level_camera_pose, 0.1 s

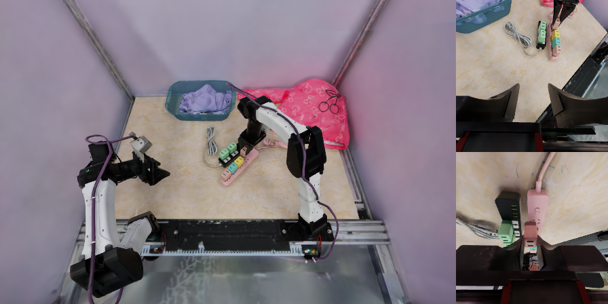R 54 768 441, -5 100 -5, 73 0 -69, 27. L -271 666 311, 67 51 54, 70 -22 -68, 65. Camera 856, -3 87 49, 100 3 0
R514692360495600495573500431027 L432667328567551554570478432065

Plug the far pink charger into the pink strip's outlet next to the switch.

R515692359500600500572500431012 L432666328567551554570478432066
